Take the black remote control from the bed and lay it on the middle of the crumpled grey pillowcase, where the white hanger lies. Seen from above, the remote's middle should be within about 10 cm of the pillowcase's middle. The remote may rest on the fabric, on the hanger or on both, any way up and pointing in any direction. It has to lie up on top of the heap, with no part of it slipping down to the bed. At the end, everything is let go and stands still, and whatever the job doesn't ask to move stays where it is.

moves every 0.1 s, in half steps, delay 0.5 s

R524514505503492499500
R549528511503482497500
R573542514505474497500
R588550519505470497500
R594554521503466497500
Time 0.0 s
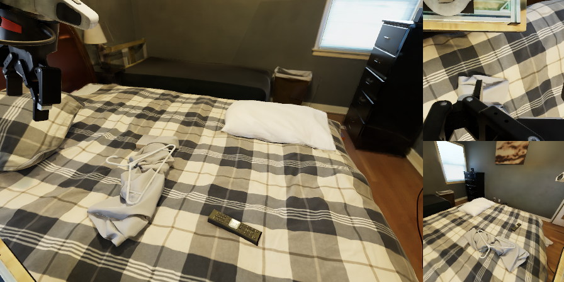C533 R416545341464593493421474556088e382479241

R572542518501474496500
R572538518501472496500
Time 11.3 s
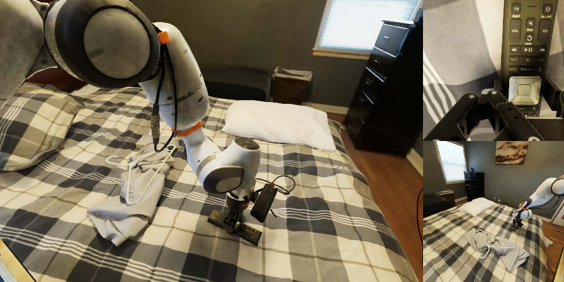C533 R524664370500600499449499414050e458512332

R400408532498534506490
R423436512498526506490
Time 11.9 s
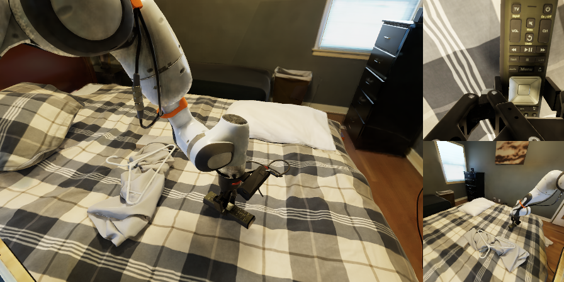C533 R517650380503600498436500423050e448503335

R424456520501524504490
R423456520501528504490
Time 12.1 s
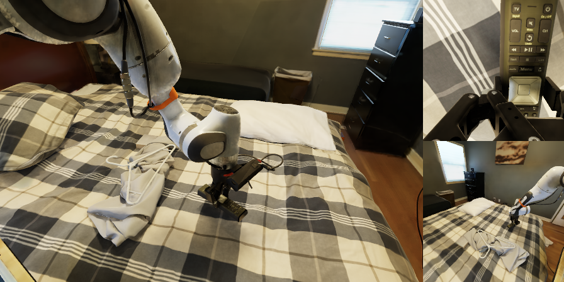C533 R512646383503600497431500427050e443500336

R414456526500532506490
R430462516500524506490
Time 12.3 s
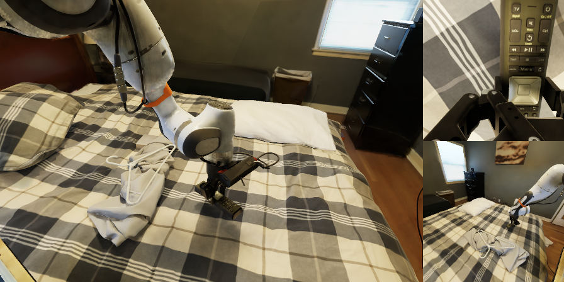C533 R508645385503600497426500432050e440498336

R425464519500524506490
R424466520501526504490
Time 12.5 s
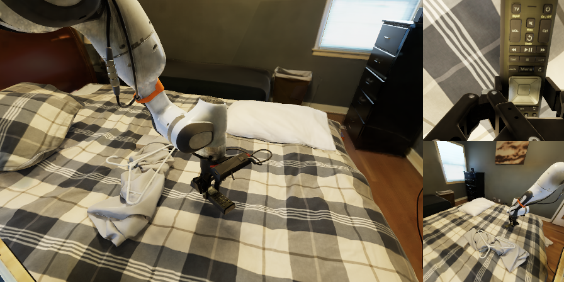C533 R503643389503600496423500437050e437496337

R414464528499530504490
R429468518498524506490
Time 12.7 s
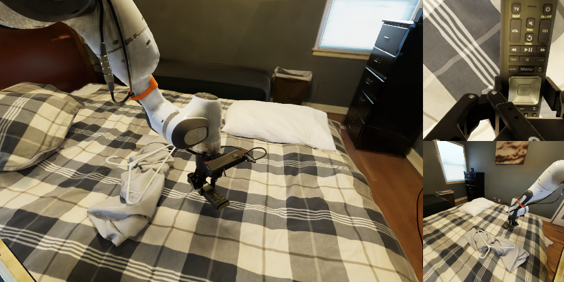C533 R499641392503600496418500442050e434495338

R426470521498524506490
R426472521500526506490
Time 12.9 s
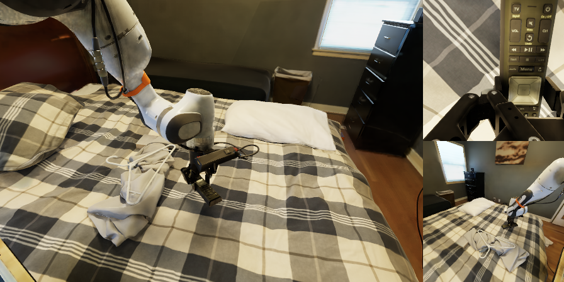C533 R493640396503600496415500448050e430494339

R420472529501530504490
R435474520501524504490
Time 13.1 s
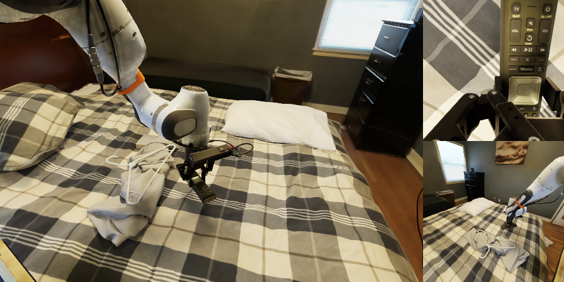C533 R489638399503600495411501454050e427493339

R430476524498524506490
R429476526498528506490
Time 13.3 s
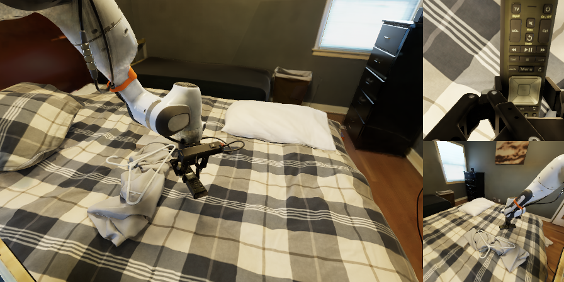C533 R483638402503600495409500459050e424493340

R422478534498532506490
R439480527500524506490
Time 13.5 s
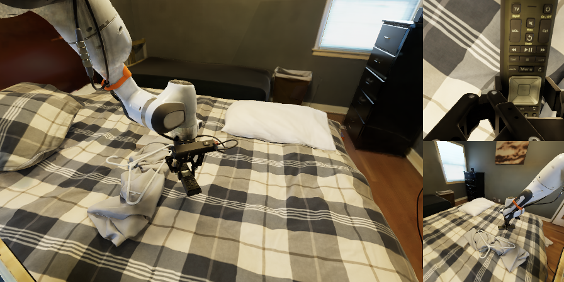C533 R480637404503600495407501464050e422493340

R436484530500524506490
R433488534498526506490
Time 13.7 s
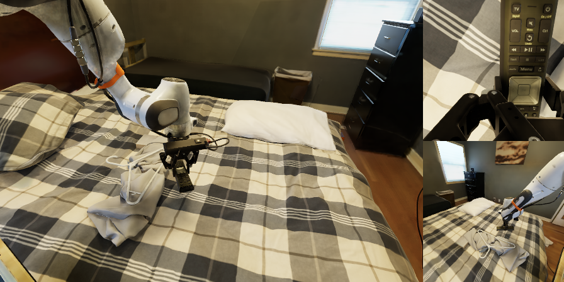C533 R475637407503600495405501470050e420492341

R424492541498532506490
R440494532498524506490
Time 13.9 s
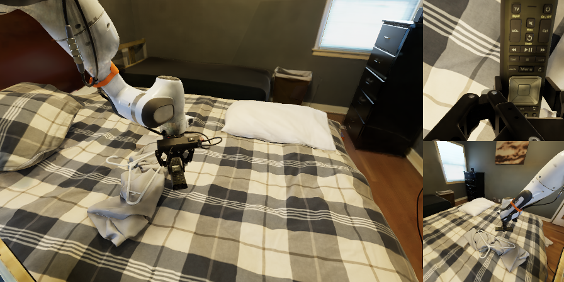C533 R470636409503600494403501476050e417492342

R439504535499524504490
R438510537498528506490
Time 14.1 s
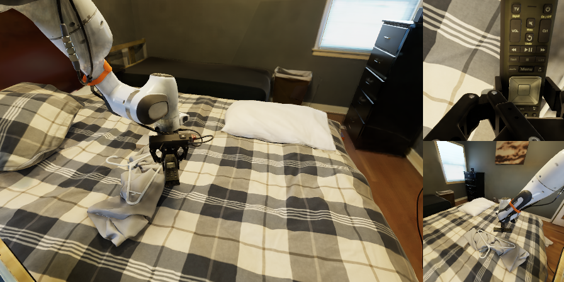C533 R465635413502600494402501482050e415492342

R435514540498530506490
R445512535498524506490
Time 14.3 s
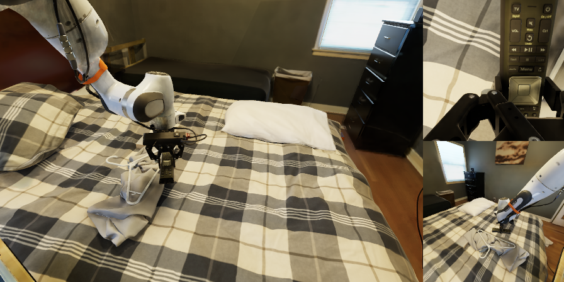C533 R461635415502600494401501488050e413492343

R453518529498520506490
R464522522498516506490
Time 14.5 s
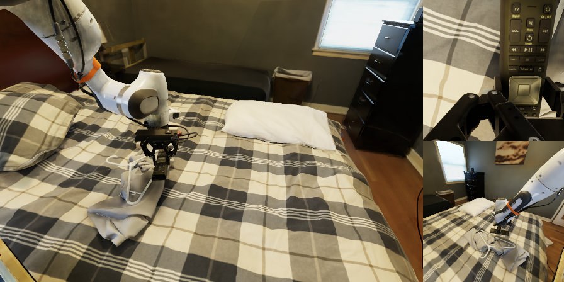C533 R455634419502600493400502494050e410493343

R469524518498516506490
R472522514498514506490
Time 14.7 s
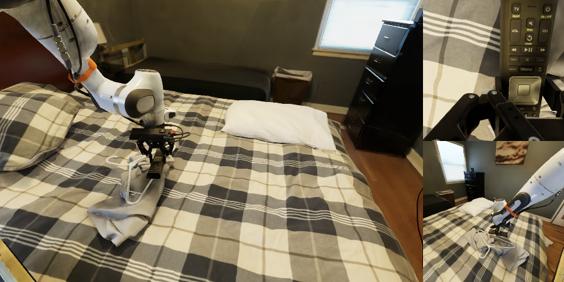C533 R451635421502600493400502501050e408494344

R475518513500512508490
R477514512500508508490
